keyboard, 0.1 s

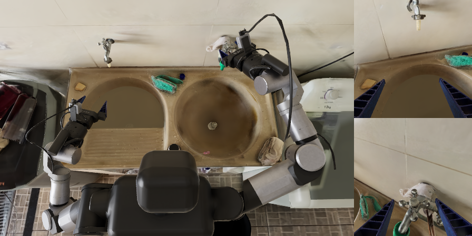R 222 789 561, -42 41 81, 87 -7 49, 77. L -369 940 379, 24 28 93, 97 -2 -25, 103. Camera 1128, 1 95 30, 100 -1 0

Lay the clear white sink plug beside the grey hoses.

R> z2
